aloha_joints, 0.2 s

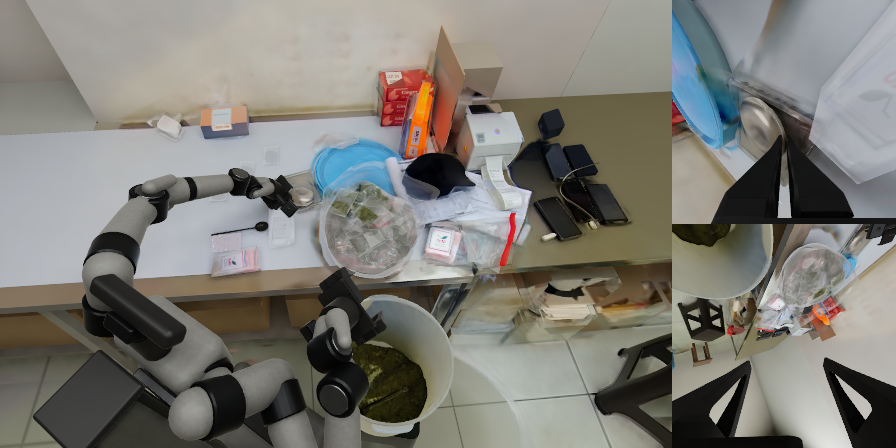R joints 41 71 125 -141 28 -40 -89, 277 -256 388, 80 -1 -61, 30 88 37, 89. L joints -64 33 -76 -56 -8 -7 -30, 605 206 30, 46 -21 -86, -80 32 -51, 6. Camera -61 -409 1140, 49 32 -81, 54 -84 0
[-1.110, 0.580, -1.327, -0.980, -0.141, -0.124, -0.528, 0.06, 0.721, 1.240, 2.185, -2.453, 0.490, -0.703, -1.552, 0.99]

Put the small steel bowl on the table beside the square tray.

[-1.171, 0.635, -1.354, -1.046, -0.099, -0.090, -0.553, 0.00, 0.721, 1.240, 2.185, -2.453, 0.490, -0.703, -1.552, 0.99]
